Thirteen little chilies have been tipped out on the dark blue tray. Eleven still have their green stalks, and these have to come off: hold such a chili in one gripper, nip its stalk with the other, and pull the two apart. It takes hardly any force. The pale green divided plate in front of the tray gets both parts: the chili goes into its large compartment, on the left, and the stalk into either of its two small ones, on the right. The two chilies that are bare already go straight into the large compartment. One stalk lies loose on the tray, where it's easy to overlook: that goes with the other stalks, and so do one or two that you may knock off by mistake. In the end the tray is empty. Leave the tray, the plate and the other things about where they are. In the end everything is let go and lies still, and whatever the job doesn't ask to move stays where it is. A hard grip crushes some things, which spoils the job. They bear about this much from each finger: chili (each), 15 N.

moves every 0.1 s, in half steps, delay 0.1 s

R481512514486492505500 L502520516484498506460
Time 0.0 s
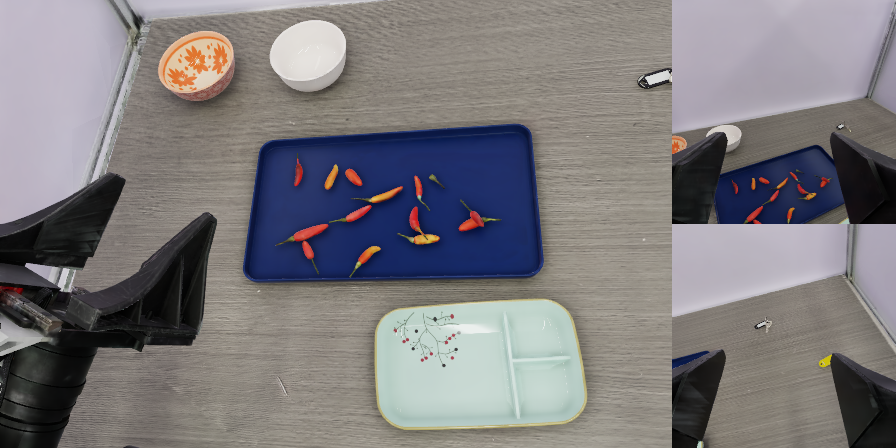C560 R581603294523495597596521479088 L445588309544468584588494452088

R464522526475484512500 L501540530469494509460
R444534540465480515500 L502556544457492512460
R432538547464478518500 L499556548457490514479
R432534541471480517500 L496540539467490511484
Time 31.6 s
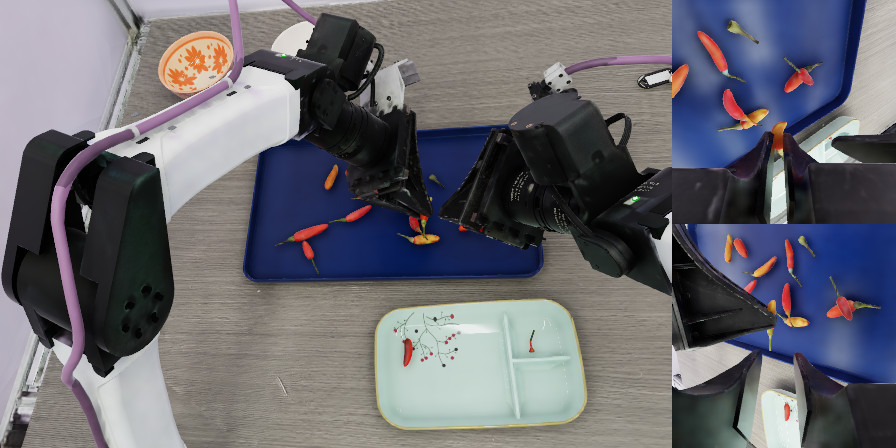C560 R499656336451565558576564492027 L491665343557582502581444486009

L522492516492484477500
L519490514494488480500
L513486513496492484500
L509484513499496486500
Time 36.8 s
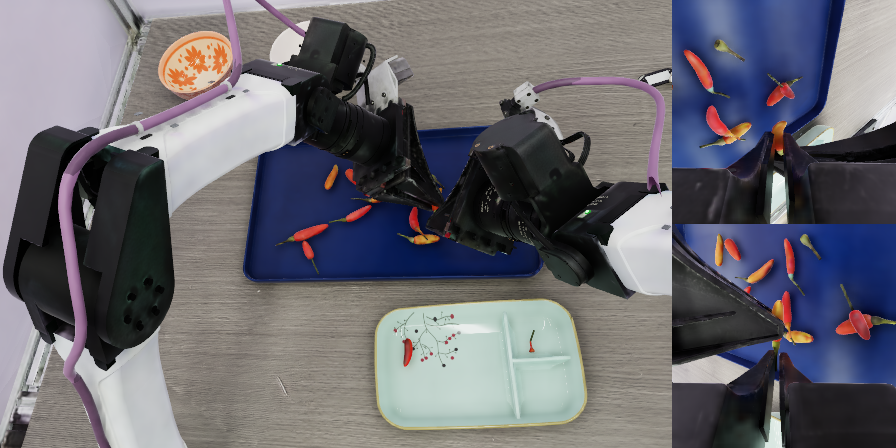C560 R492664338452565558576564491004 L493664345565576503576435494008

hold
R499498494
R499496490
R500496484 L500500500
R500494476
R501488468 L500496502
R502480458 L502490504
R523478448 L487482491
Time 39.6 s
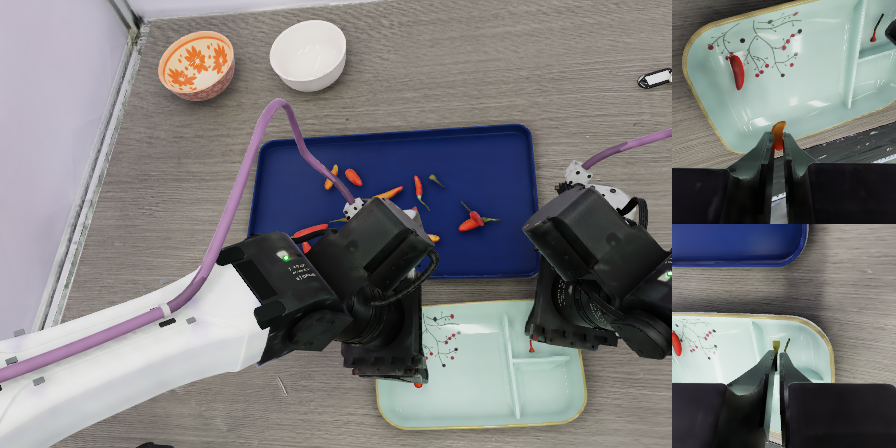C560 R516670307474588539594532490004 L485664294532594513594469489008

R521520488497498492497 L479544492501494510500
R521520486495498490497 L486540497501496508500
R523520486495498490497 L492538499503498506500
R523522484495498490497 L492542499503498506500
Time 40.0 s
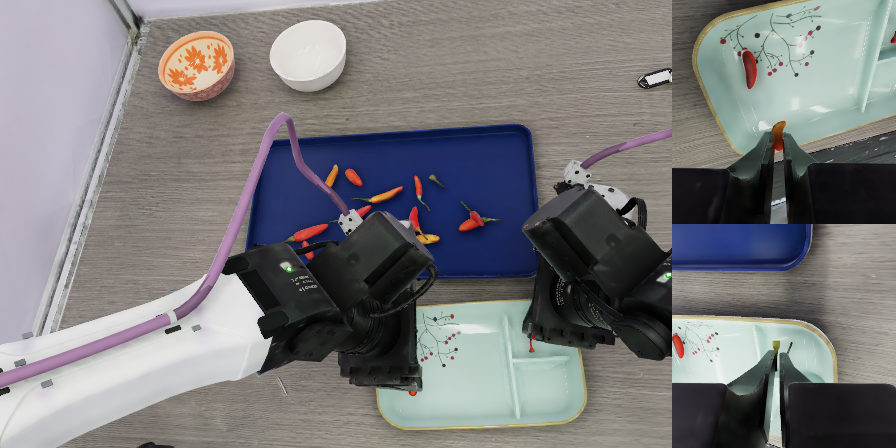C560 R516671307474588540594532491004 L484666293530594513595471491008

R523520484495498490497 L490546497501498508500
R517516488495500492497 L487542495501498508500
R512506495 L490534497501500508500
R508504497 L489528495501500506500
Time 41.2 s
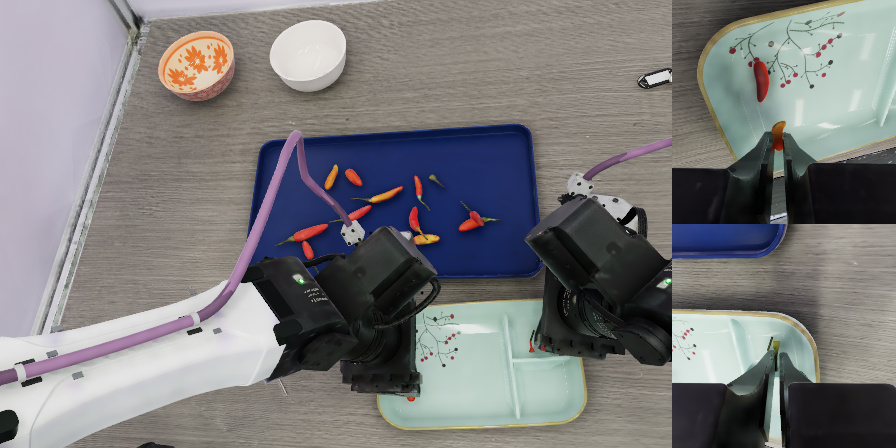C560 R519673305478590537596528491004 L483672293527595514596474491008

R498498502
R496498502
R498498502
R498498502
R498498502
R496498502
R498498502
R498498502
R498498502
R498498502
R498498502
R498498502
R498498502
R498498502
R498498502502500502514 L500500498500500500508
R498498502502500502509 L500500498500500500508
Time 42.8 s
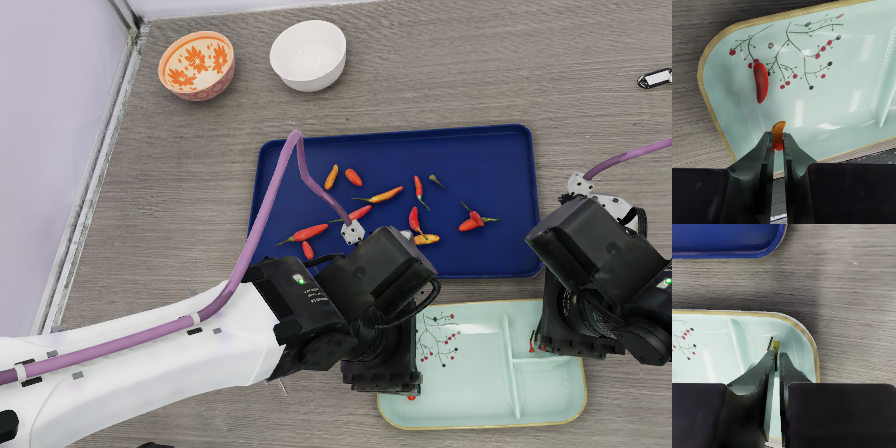C560 R519673305478590537596528491004 L483672293527595514596474492009

R498498502502500502507 L500500500500500500507
hold
R498476502 L500474504
R496452504 L501450508
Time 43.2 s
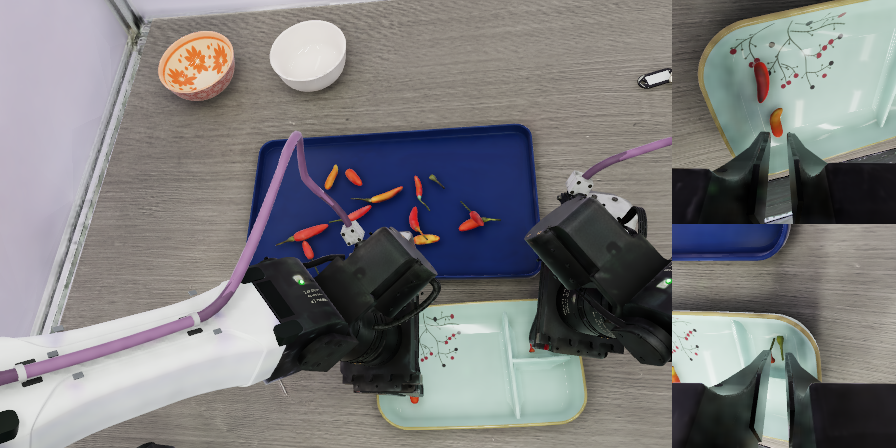C560 R518673305477590538596528491012 L482672293527595514596474492016

R486422521505502512500 L498430524502514502500
R472396541512506523500 L504410546506530501500
R463414558515506529500 L500424564510540501514
R456442563511506531500 L489454569509544505514
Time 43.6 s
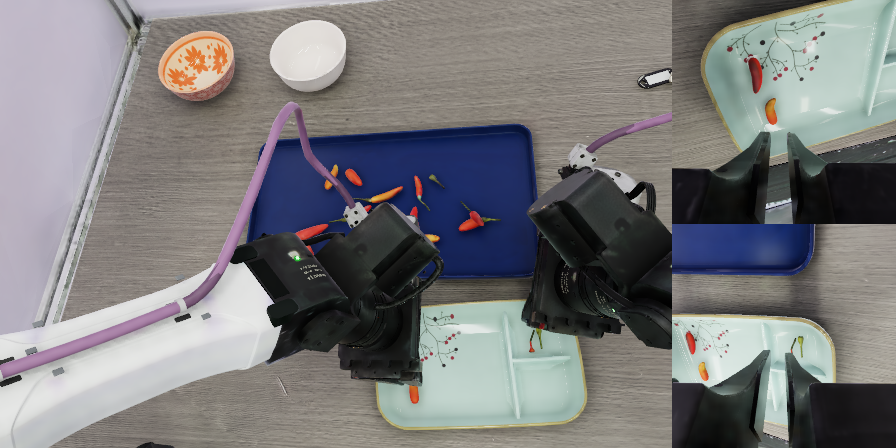C560 R515661311472585545593536491012 L484663298528595515595475484020

R453468559509504527500 L482486558503542512510
R442476568509504529515 L481496556501544512500
R435474577513502533515 L488490563505546508500
R435470579515502533512 L492482565506544503500
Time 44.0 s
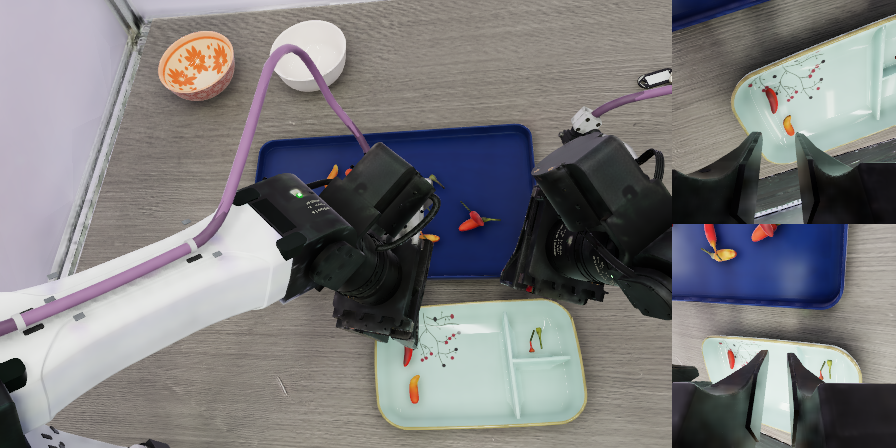C560 R510659320465580549588546488026 L481663307523597510593481468029

R434472585517502534500 L493482569508544501500
R430476587518502536500 L493484569506544503500
R434482583517502534500 L494486565506542503500
R450482561515502527500 L491486575506546503500
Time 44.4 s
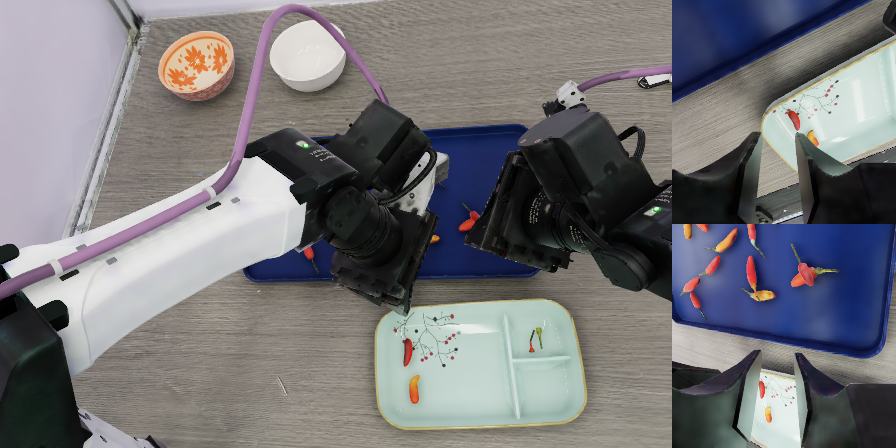C560 R503659331457572555581557489027 L480663317522597509586485452029

R463476538512500519500 L488486584507552505500
R474470523510498515500 L487486594509556505500
R477474516507496511500 L485488598509558505500
R481478512505496510500 L483490594507560507500
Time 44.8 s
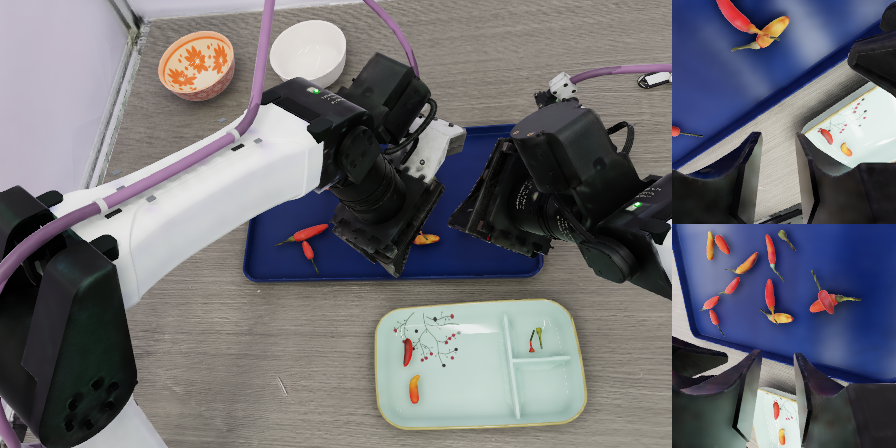C560 R501659334454568557578562490027 L479663330520598508574490434029

R483482512505496508500 L481488592507560507500
R487484509503498506500 L486488564504546504500
R493492507 L483492556504544504500
L483494550502540504500
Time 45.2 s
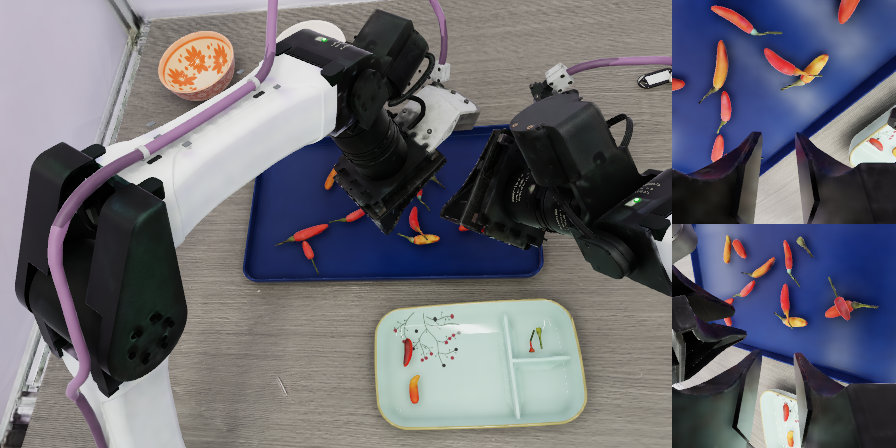C560 R499656336451565558576565492027 L477664341518598507558495419029

R500506500 L488494557504538504500
R502506498 L489494547502528502500
R502504498 L487498535502526502500
L489498529502522502500
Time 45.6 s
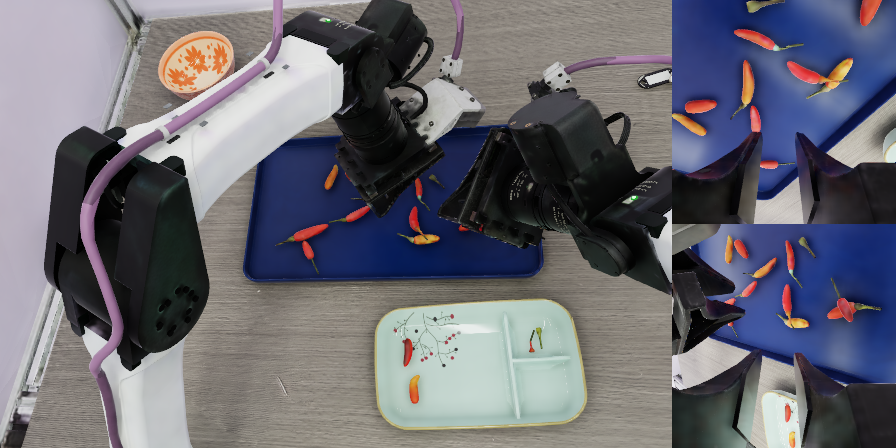C560 R498656336451565558576565492027 L476665347516599505546497411029

L489500531502520502500
L489500533502518502500
L489498533502516502500
L489496531504514500500
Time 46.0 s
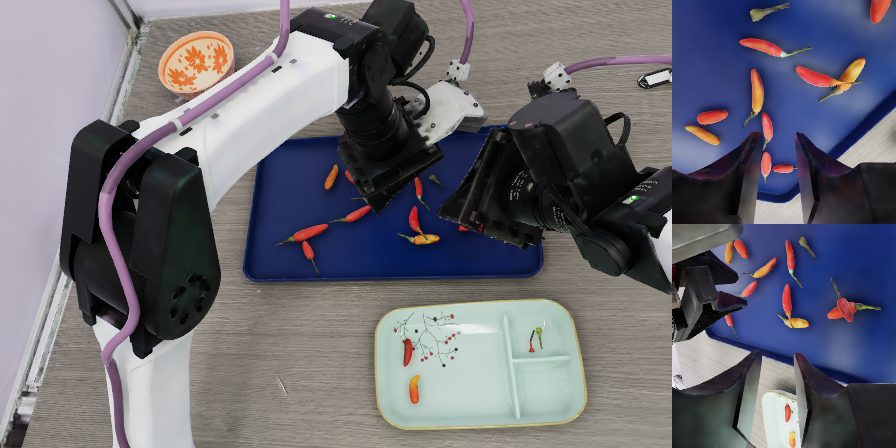C560 R498656336451565558576565492027 L476667350516599504538497408029

L489496529504514500500
L489496529504514500500
L491496527504510500500
L492492523502506500500
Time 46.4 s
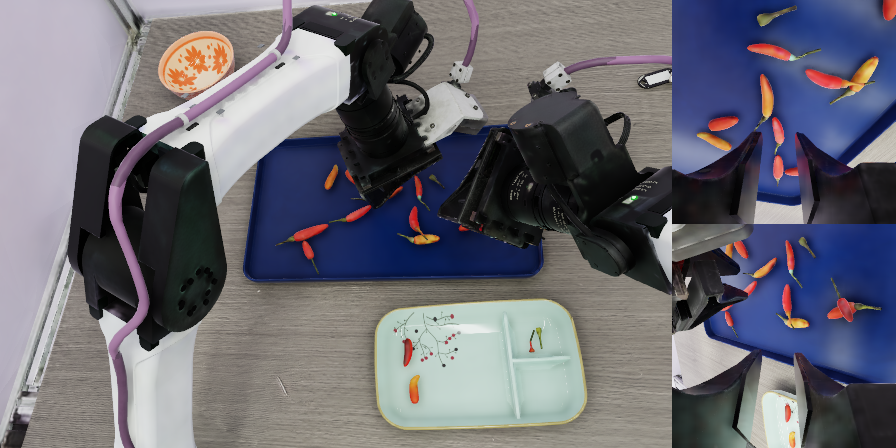C560 R498656336451565558576565492027 L476669352515599503533498406029

L492490519
L492486517
L491488515
L491488515
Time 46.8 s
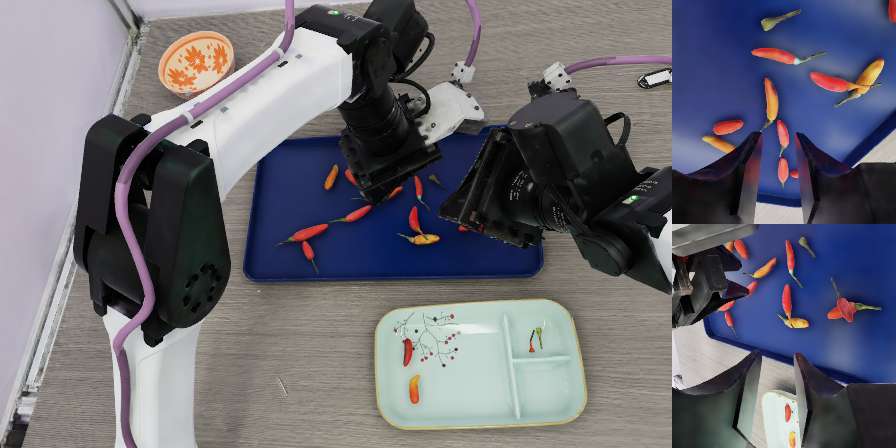C560 R498656336451565558576565492027 L476669353515599504532499405029

L493490513
L495494507
hold
hold
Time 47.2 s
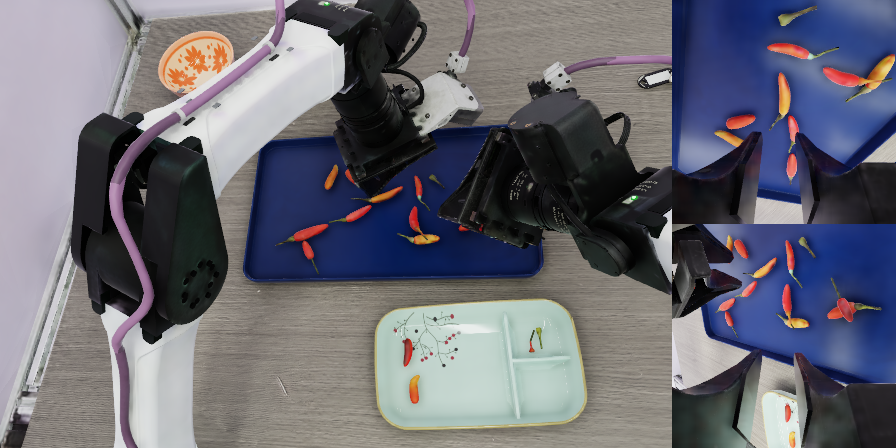C560 R498656336451565558576565492027 L475667355516599505532500405029

hold
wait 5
L512512501
L520522500502502500500
L524530500
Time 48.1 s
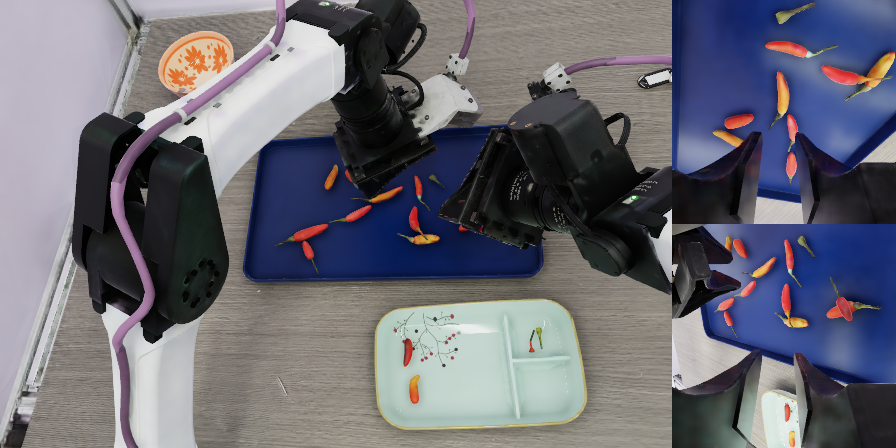C560 R498656336451565558576565491027 L474668355515599504532499405029

L526528501
L524528502
L518526500
L514526501
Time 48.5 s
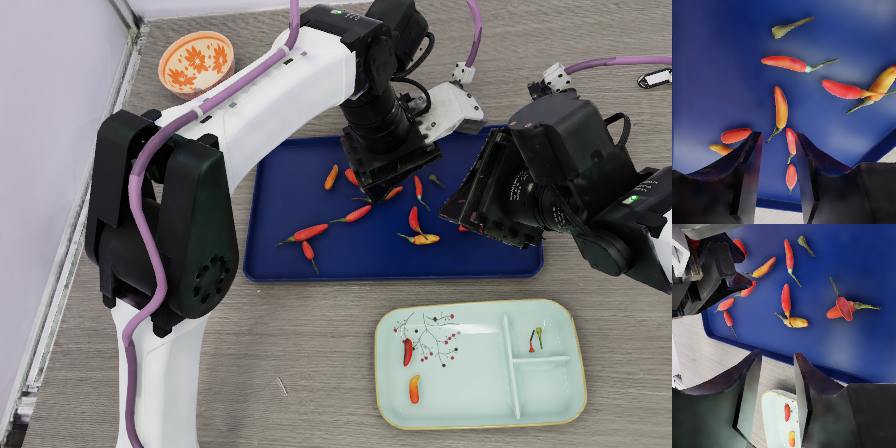C560 R498656336451565558576565491027 L476671355515599503531499405029

L510528499
L507534493
L505536491
L505532489
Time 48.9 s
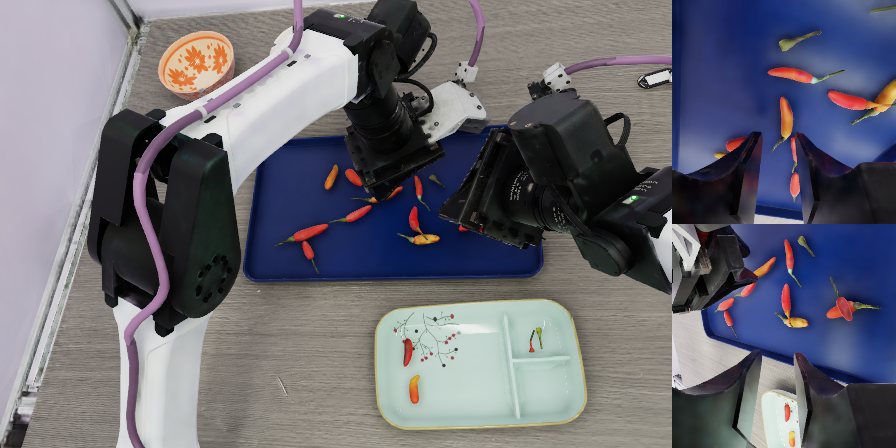C560 R498656336451565558576565491027 L477673356516599505531500405029

L505524491
L505520489
L505518489
L503518488
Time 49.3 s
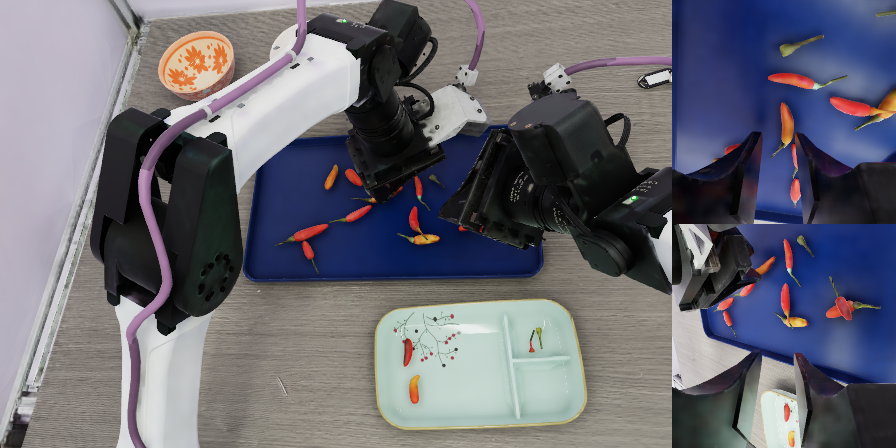C560 R499657336451566558576564491027 L477674356516599505531500405029

L503518488
L503514490
L506506495
hold
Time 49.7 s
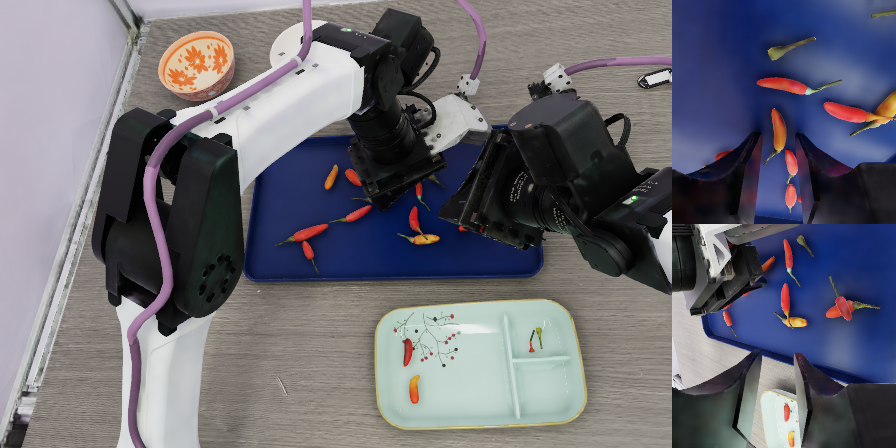C560 R499657336451566558576564491027 L478676354515599504531499405029

hold
hold
L496500500
L496500500
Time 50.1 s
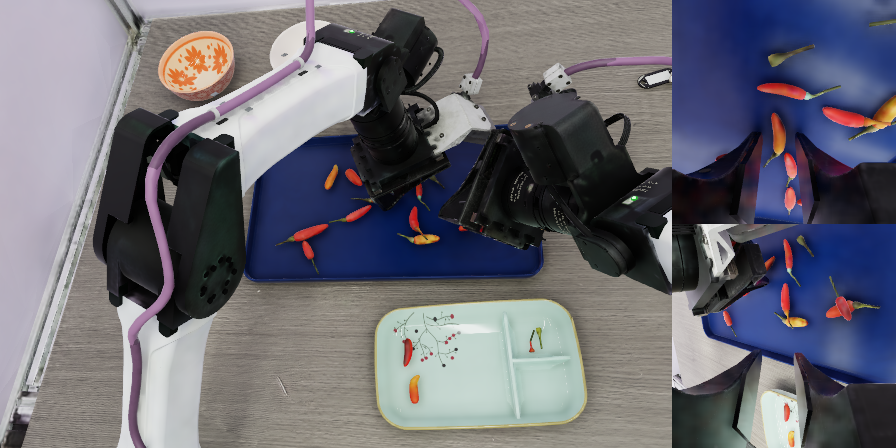C560 R499657336451565558576564491027 L478676355516599505531500405029

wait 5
L498500498498500500478
L498500498498500500478
L500500498498502500484
hold
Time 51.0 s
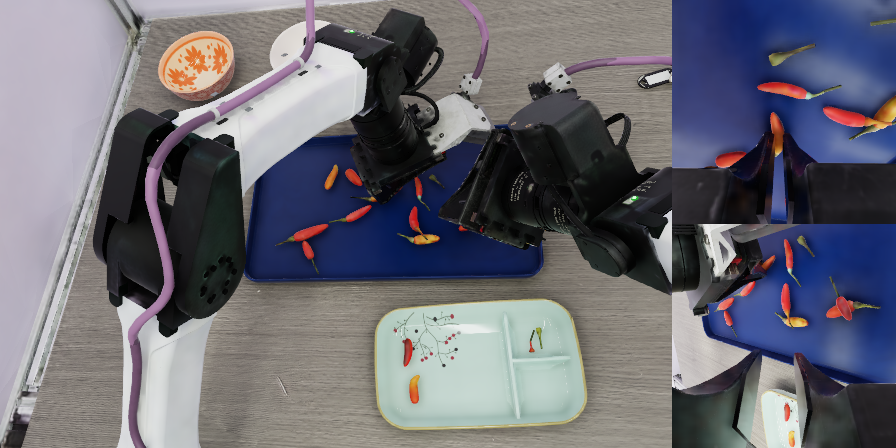C560 R499656336451565558576565491027 L478676355515599505531500405008

hold
L500498498
L502484498
L504470498
L506458499493486491500
L511450505488472483500
L514448503484460475500
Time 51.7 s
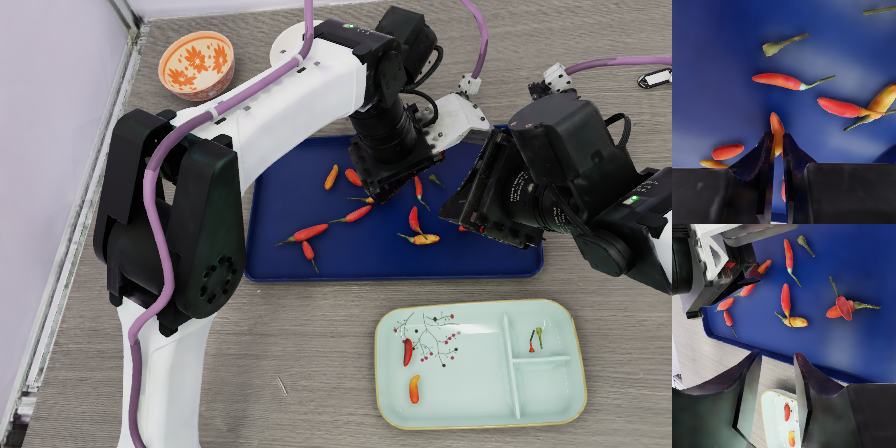C560 R499656336451565558576565491027 L478673354515599502533497406008

L510450503479450472500
L510456495475446472500
L517456490473446470500
L529460487473446470500
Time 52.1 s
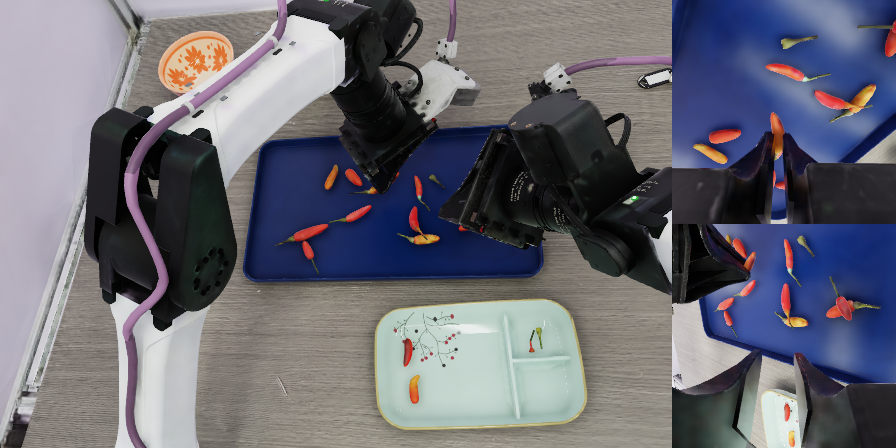C560 R499656336451565558576565491027 L478668354525597499553485416008

L535464485473446468500
L539468486475446468500
L539470486477444466500
L539472486477444466500
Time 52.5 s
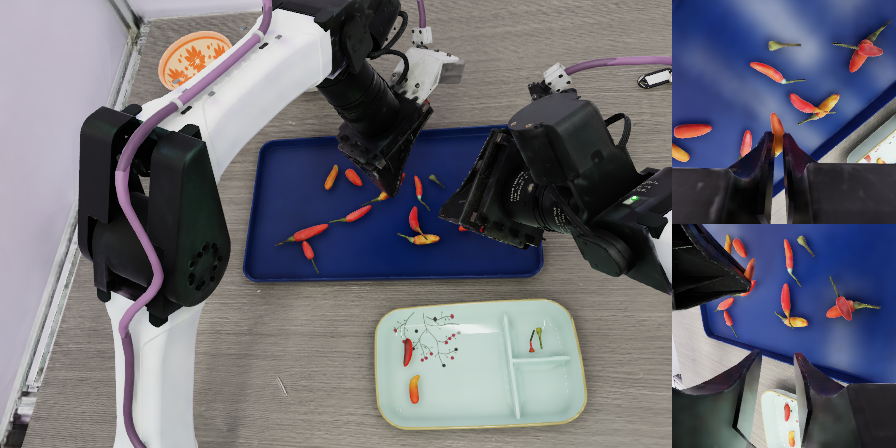C560 R499656336451565558576565491027 L482667351536593493568469434008

L541470488479444466500
L546456500484444463500
L549450505488442463500
L547450507490446463500
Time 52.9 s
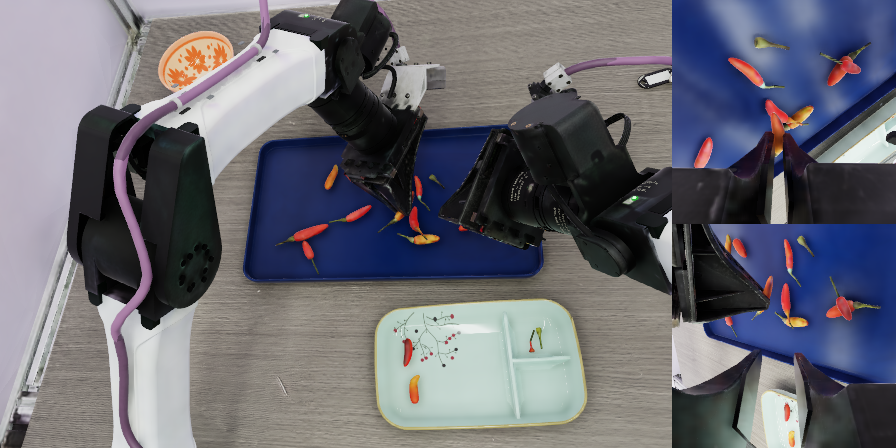C560 R499656336451565558576565491027 L485669346545589490579455459008

L545454510493450465500
L540456514497456466500
L538458516499460470500
L534456517499464470500
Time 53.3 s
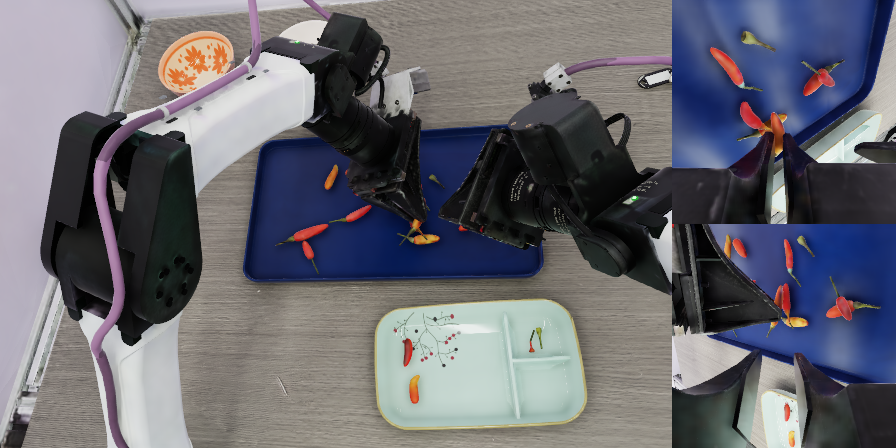C560 R499656336451565558576565491027 L489670343554584494582446480008

L534456519499466470500
L530456519501470472500
L524456520506478477500
L518454522508486481500
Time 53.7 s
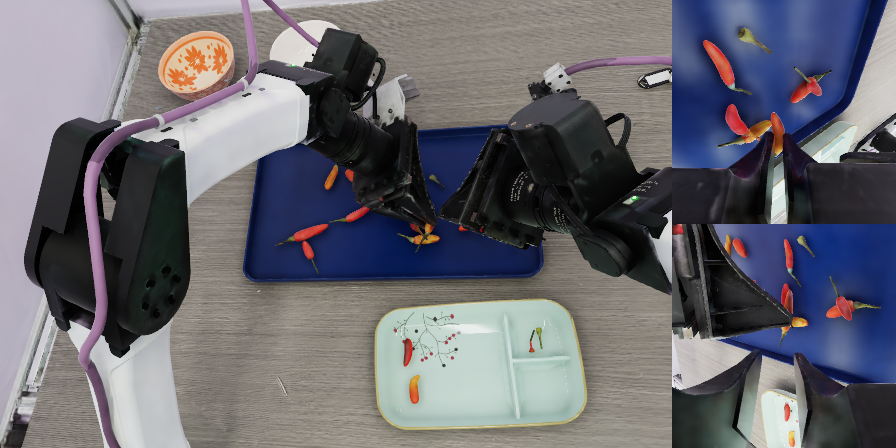C560 R499656336451565558576565491027 L491670342559581497580441494008

L516452525510492483500
L514452521511496485500
L512454519511496485500
L508458517511498487500
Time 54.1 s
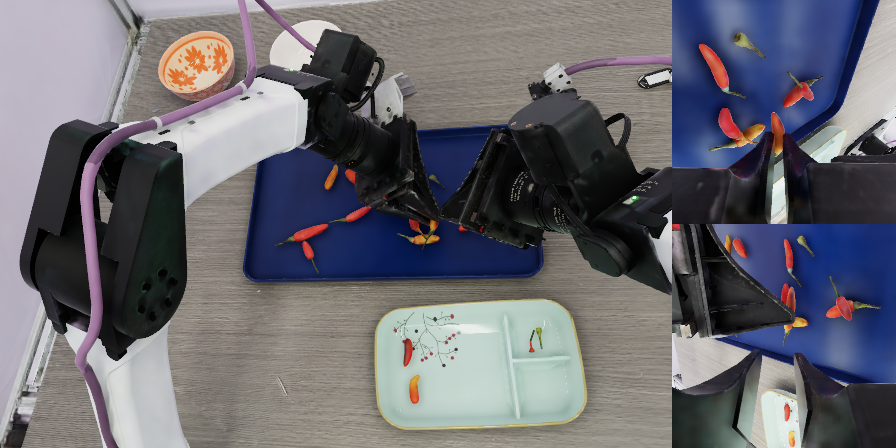C560 R499656336451565558576565491027 L493668343562578500578438496008

L505472514509498491500
L501490506
L500508498
L497514494
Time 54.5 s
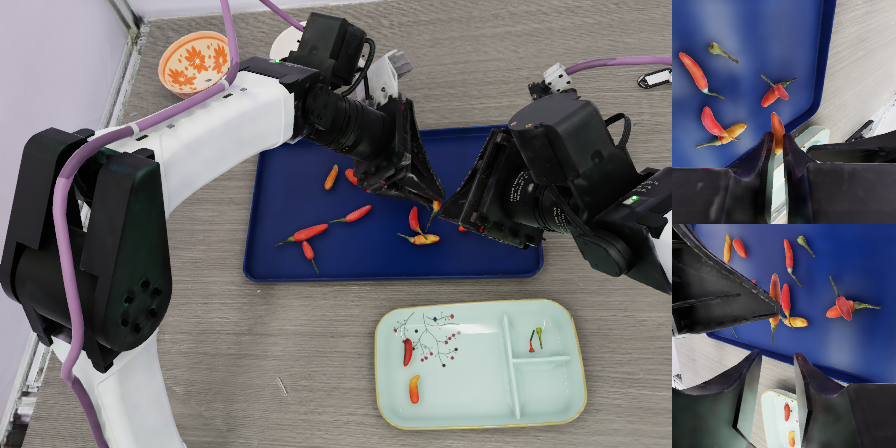C560 R499656336451565558576565491027 L494663346566575505575434494008

L497512494
L498510496
L500508498
L500508498
L500508498
L500508498
L500508498
L500506498
L500506498
L500506498
L500506498
L500506498
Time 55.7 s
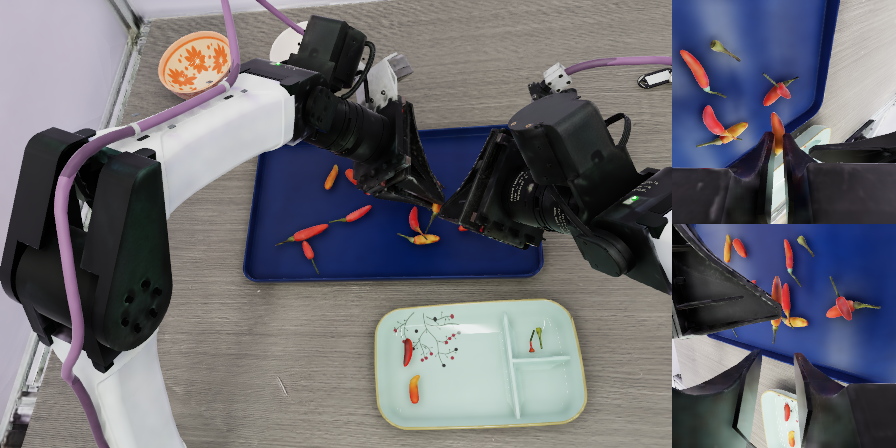C560 R499656336451565558576565491027 L494664345566575504575435494008

L500504498
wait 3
R490508501
R480518498
R472526499
R464534500
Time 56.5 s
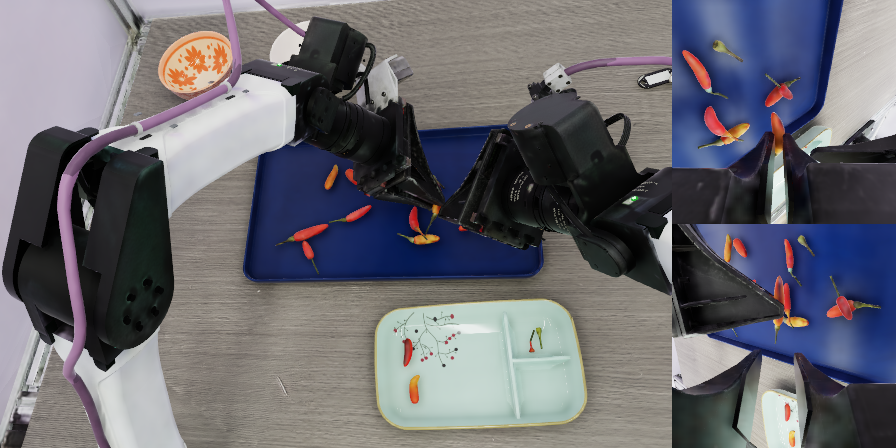C560 R497656335450565558576565492027 L494664345565576504576435494008

R464544505
R471544511
R475536516
R482522518
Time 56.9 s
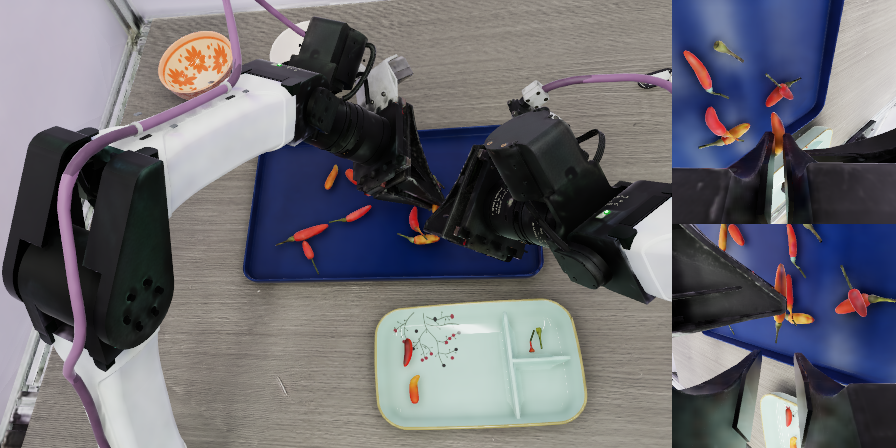C560 R494662334450567556576564491027 L493664345565576504576435494008

R480516520506502501500
R480514520506502501500
R478518520
R476522518
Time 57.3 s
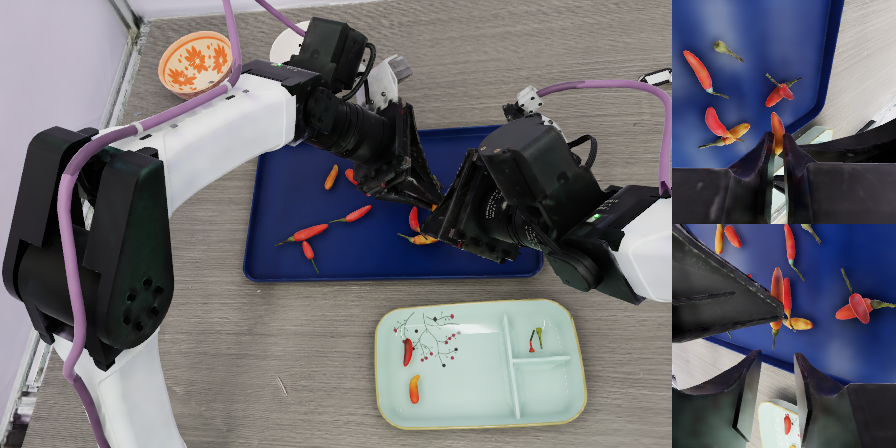C560 R493664335450566556576565492027 L493664345565576504576435494008

R476518518
R480512518
R482502520506504501500
R484498520506504501500
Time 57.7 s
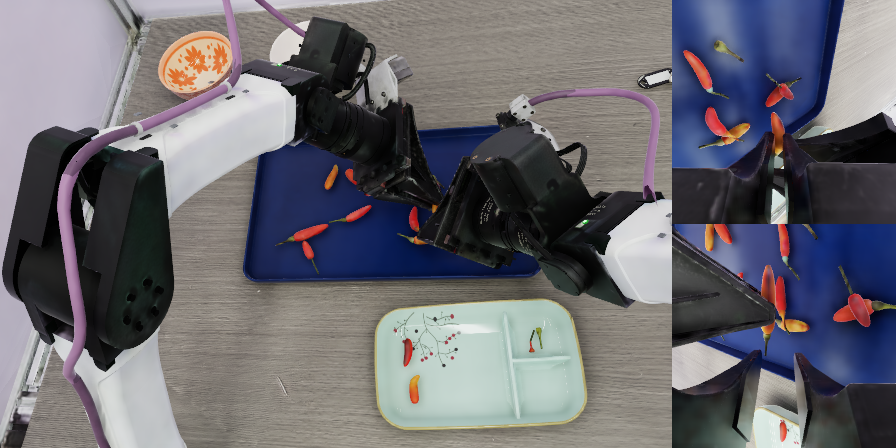C560 R492666335451567556576564491027 L493664345565576504576435494008

R484498520506504501500
R486498517
R487500515
R493500511
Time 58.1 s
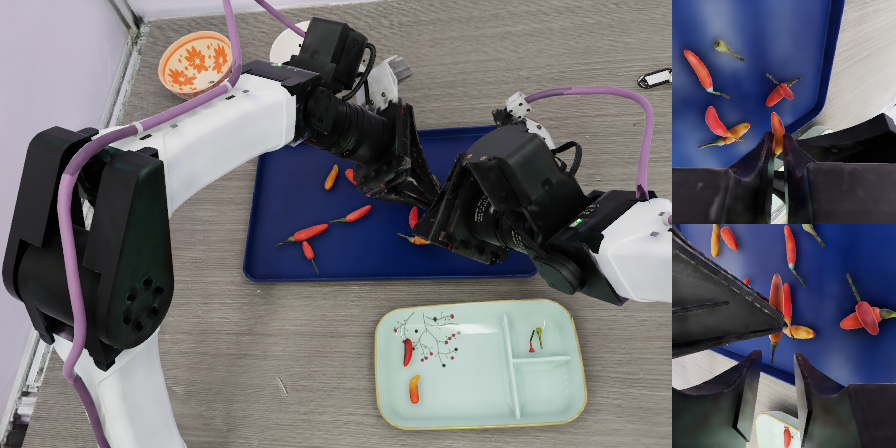C560 R490666336451565558576565492027 L493664345565576504576435495008

R497500506
R500500502
hold
hold
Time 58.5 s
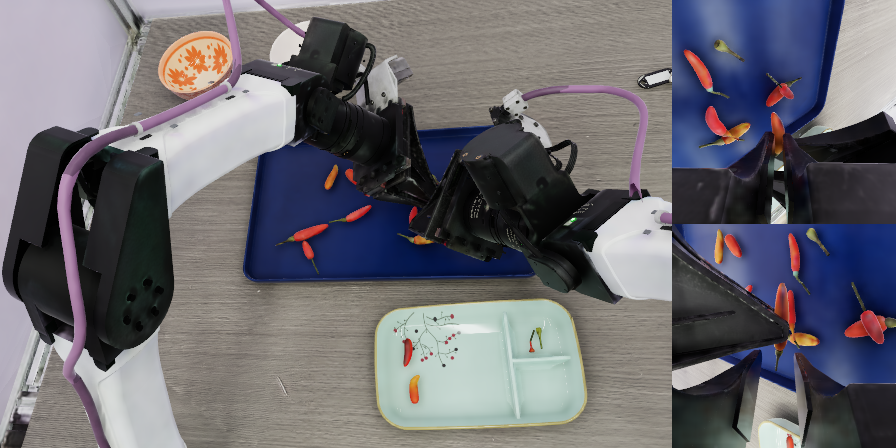C560 R490666337451565559576565492027 L493664345565576504576435495008

hold
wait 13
R502502498498498500472
R500502498498498500472
R500502498498498500483
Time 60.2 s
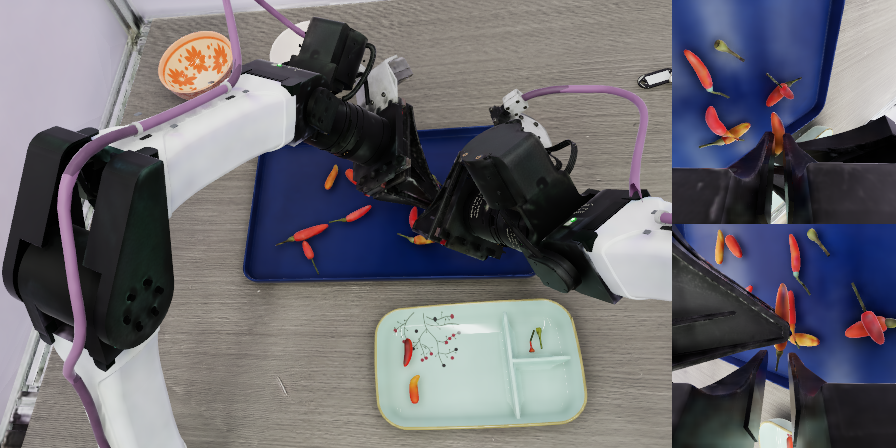C560 R490666337452565559576564492011 L493664345565576504576435495008

hold
R498496500 L500498502
hold
R498498496
R495498492
R493498487 L502498504
R490500481 L502498504
R487496471 L503492506
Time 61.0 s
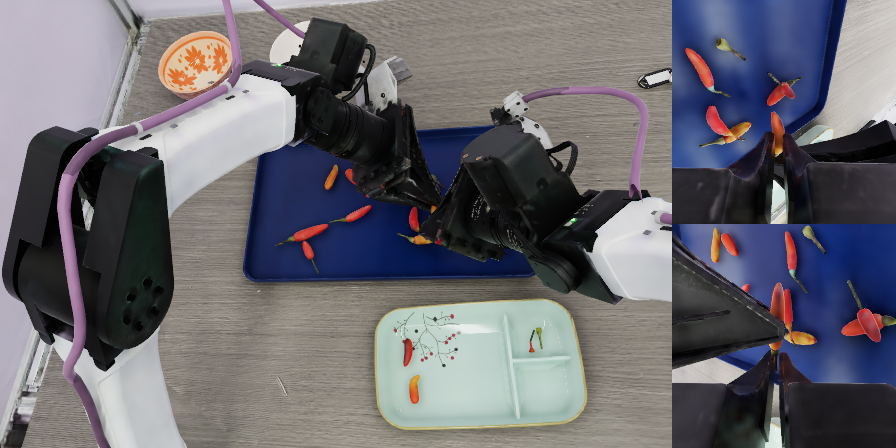C560 R490666337451565558576564492004 L493665345565576504576435495008

R487492465 L503488508
R508480457 L489480491
R532462461 L475474474
R556452460501504494497 L473474446505500508500
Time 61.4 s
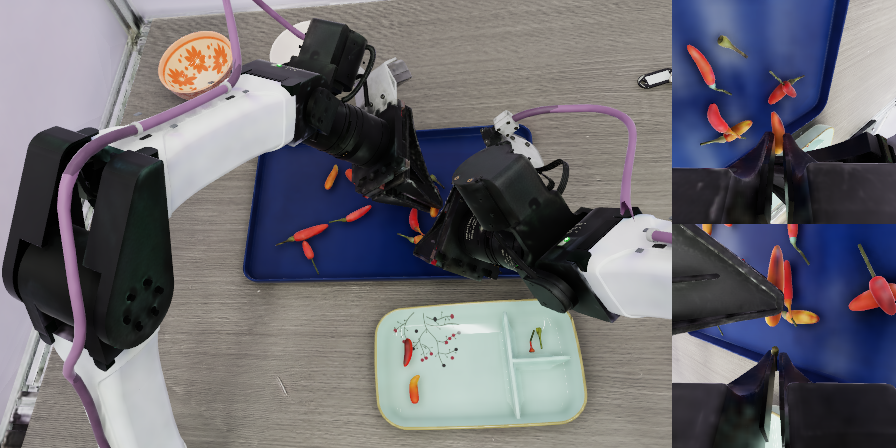C560 R489668331450567555577564493004 L493665344564577503577436496008

R564450460496502484497 L471472425508500515500
R566464459492500479497 L477472426512500521500
R578488450487498469497 L486480421512500525500
R585504443482496464497 L490492415511498529500
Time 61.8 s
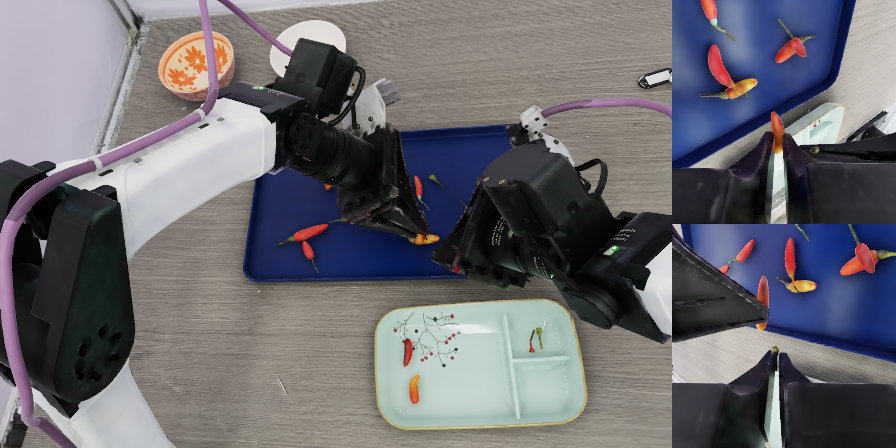C560 R495659324451568555578562493004 L489661332559581505581442493008

R585512442482496464497 L486502417509496531500
R588518437482496462497 L482506417509492533500
R590520433482496462497 L482506421509490533500
R588524435484496461497 L481508426509490531500
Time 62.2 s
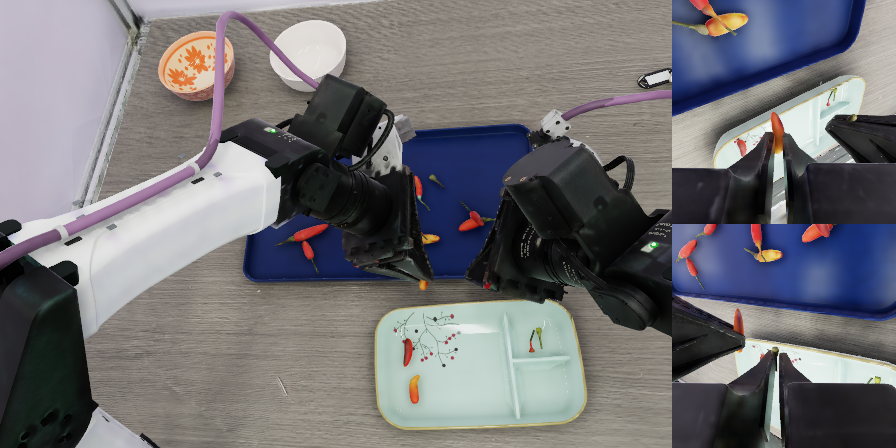C560 R504658316458577548586551492004 L489662318547588507588454490008

R578536436484496459497 L481518431509490531500
R567544441486496461497 L480526444509490529500
R555548446486498463497 L479532452509490527500
R547546451489498467497 L480530464508490525500
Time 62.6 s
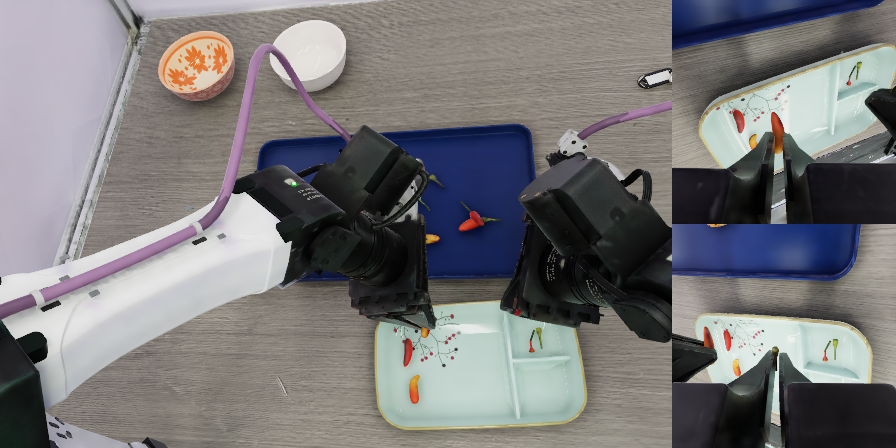C560 R511662309468585541592539491004 L488665306535593509593466489008

R539532466493498475497 L484518479508490517500
R532532479496500480497 L487516495507490511500
R529534487498500484497 L488516503507492507500
R525536492499500486497 L491518507506494503500
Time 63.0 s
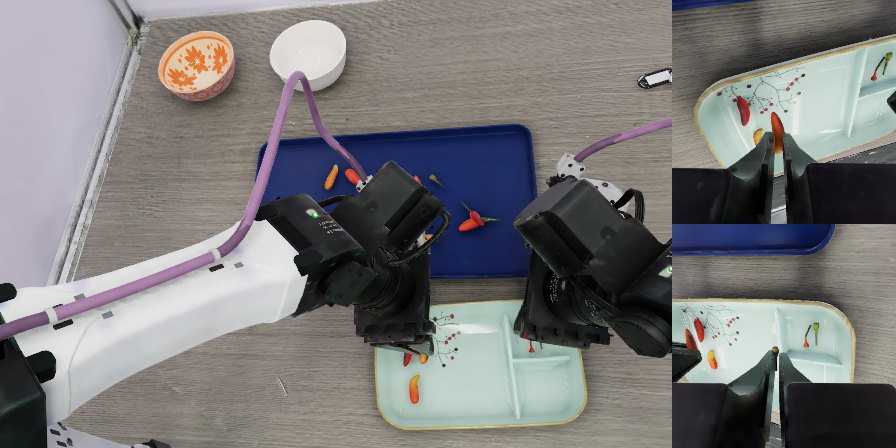C560 R513666305472588538594534491004 L486668302528595510596472491008

R522536494501500486497 L495518509506496501500
R516532500503500488497 L501518510508498499500
R514532503503502490497 L501518510508498499500
R512532503503500490497 L501520512506498501500
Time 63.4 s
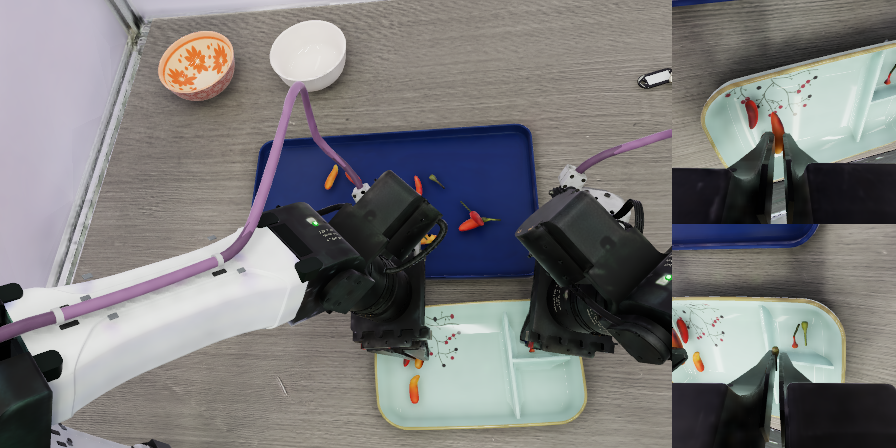C560 R515669304473589537594532490004 L486670302528595511596473492008

R512528503503500490497 L501516510506498501500
R512522503503500492497 L503512512506498501500
R512516501503500492497 L501510510506498501500
R514514501503502492497 L499510508
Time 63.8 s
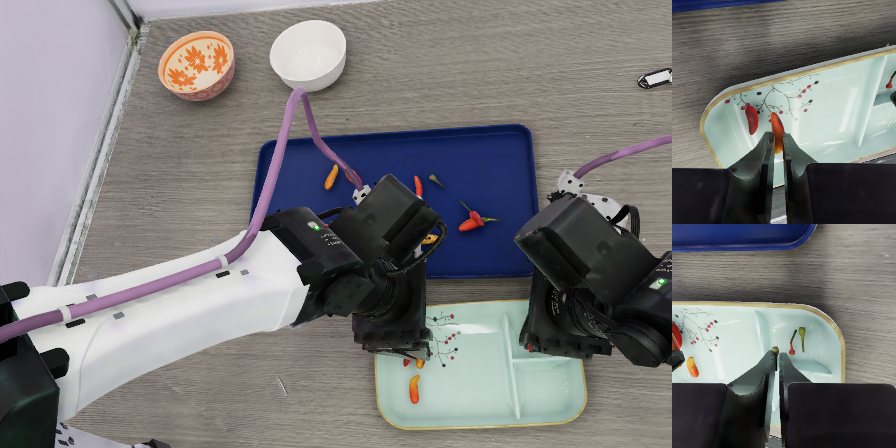C560 R514671304473589537594532491004 L486671302529595512596472491008

R514512501503502490497 L499510506
R514512501503502490497 L499510506
R512510501501500492497 L499508506
R510510499501500492497 L500506504
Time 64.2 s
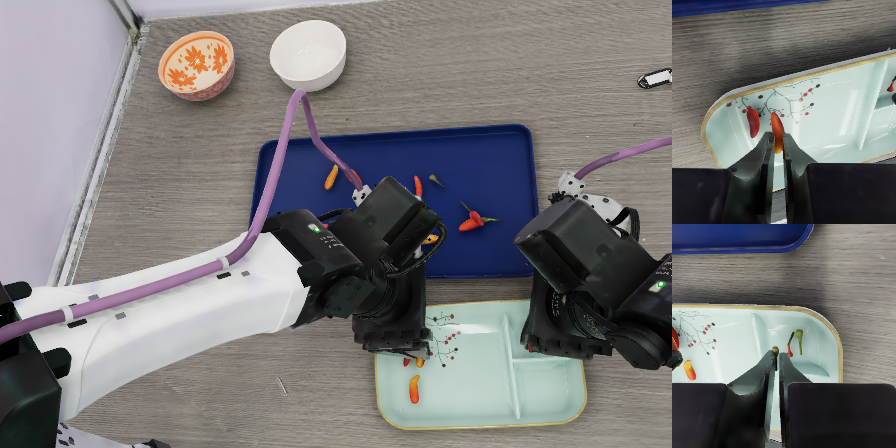C560 R515671305475589538595530491004 L486672303528595513596473492008

R508508499 L500504502
R506504497
R504502498
R502500498
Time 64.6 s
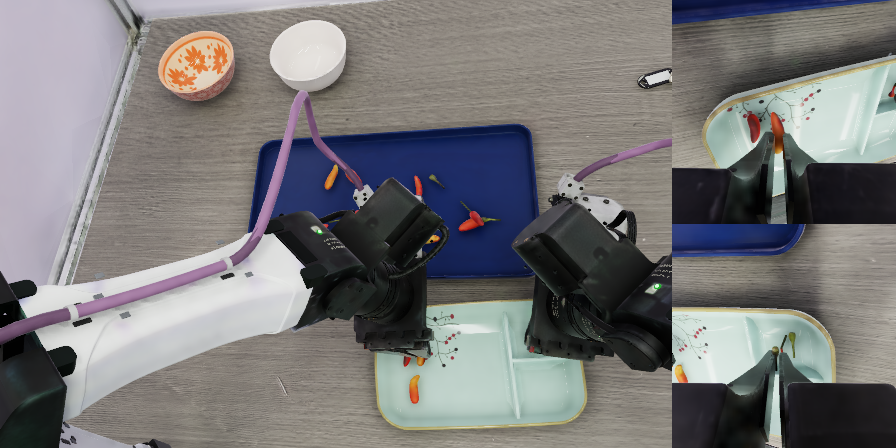C560 R516672305478589539596528491004 L486672303528595514596473492008

hold
hold
R500498498498500500514 L498500498498500500508
R500498498498500500509 L500500500498500500508
R500498498498500500508 L500500498498500500507
